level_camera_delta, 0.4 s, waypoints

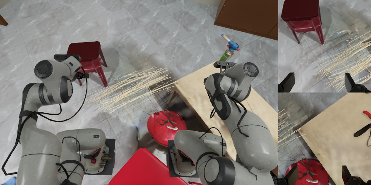R 462 861 515, -1 93 37, 99 5 -12, 78. L -351 774 514, 1 86 50, 100 1 -2, 88. Camera 1594, 0 89 46, 100 0 0

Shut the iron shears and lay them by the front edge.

R612586533482512503501
